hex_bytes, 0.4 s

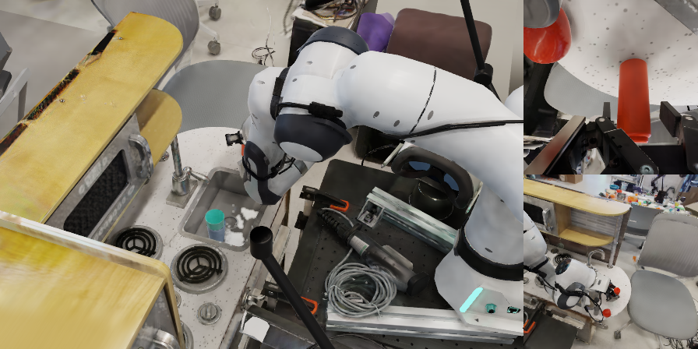R -35 984 1094, -17 72 68, -97 1 -26, 59. Camera 1043, 0 72 70, 100 0 0

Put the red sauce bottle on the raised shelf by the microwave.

800800800801807806FEC
